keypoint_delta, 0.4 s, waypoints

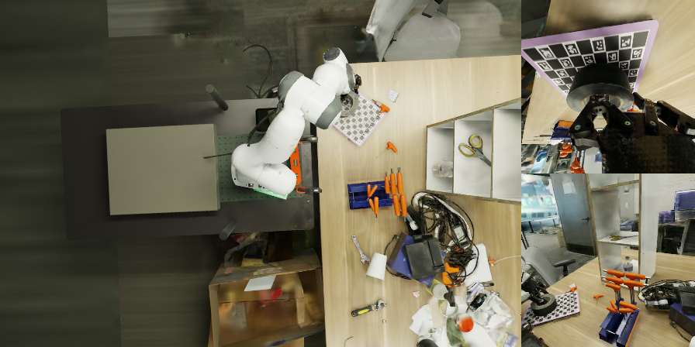R 348 1950 339, 37 86 -35, 72 -3 69, 54. Camera 1996, -4 100 -1, 100 4 0

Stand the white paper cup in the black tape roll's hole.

R483433521495505508491504499
